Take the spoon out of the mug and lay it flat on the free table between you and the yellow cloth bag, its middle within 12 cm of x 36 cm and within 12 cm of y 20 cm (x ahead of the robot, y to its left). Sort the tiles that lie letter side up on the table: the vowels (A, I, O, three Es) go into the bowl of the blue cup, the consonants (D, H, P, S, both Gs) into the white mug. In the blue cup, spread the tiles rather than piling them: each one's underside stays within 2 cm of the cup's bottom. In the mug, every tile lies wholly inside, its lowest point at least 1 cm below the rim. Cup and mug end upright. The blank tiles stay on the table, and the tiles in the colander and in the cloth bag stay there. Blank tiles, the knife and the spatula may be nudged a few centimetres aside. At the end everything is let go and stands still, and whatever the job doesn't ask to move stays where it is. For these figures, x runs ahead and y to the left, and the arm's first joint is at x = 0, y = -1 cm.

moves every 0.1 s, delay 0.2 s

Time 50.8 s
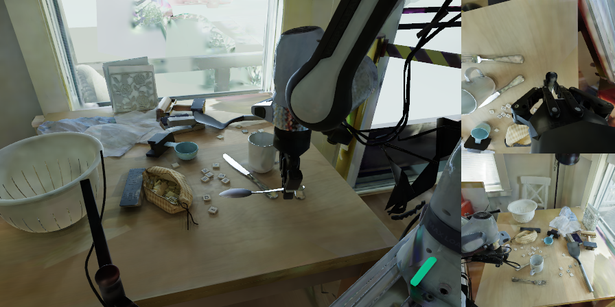C533 R533622386501600497506497400020e585464349

R502529494501491504490
R502525496501493503490
R501520499502494503490
R500517501502495503490
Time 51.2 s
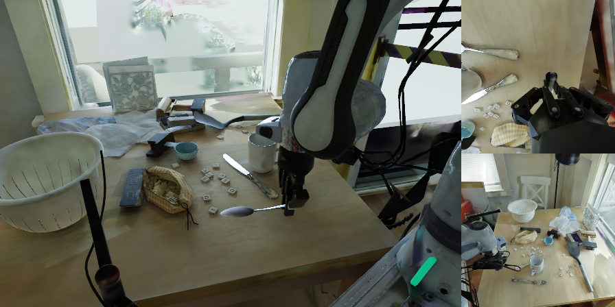C533 R534631382496600497517498401020e577467357

R500514503501495502490
R500512503501495502490
R499511504501496502490
R499511503502496503490
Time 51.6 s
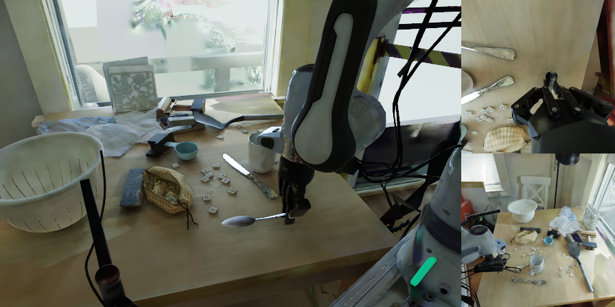C533 R534636382495600497520498402020e572470362

R499510502502496503490
R500507502502496502490
R500504502502496502490
R500501503502497502490
